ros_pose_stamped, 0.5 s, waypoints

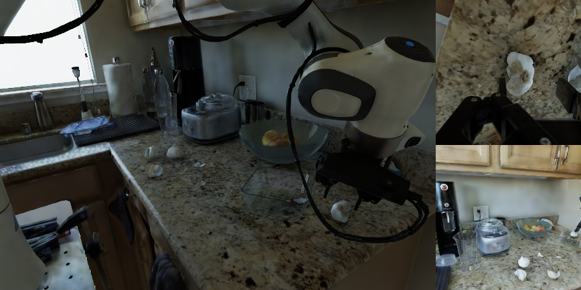R 625 -207 58, 19 29 -94, -40 89 20, 60. Camera 118 -491 405, 52 78 -36, 82 -57 -6
pose: {position: {x: 0.6248, y: -0.2072, z: 0.0584}, orientation: {x: -0.191, y: 0.965, z: 0.127, w: 0.124}}
gripper: {position: 0.0596}

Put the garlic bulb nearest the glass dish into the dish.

pose: {position: {x: 0.6357, y: -0.2024, z: 0.0254}, orientation: {x: -0.174, y: 0.970, z: 0.117, w: 0.123}}
gripper: {position: 0.0603}
